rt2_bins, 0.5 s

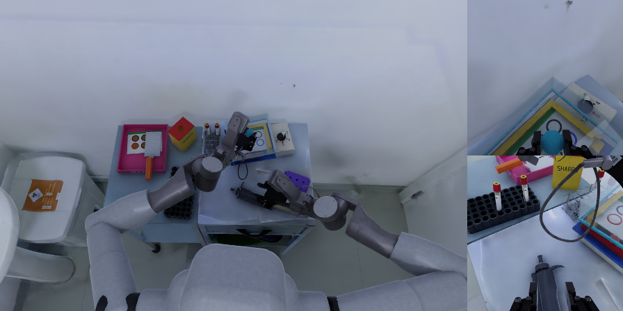R 357 -75 112, 41 71 -57, 87 -50 -1, 31. L 540 -46 161, 73 -49 -48, -56 -83 1, 24. Camera 30 -1 1134, 40 1 -92, 2 -100 0

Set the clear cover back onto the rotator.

0 128 128 128 128 128 128 139 133 125 122 130 131 128 255
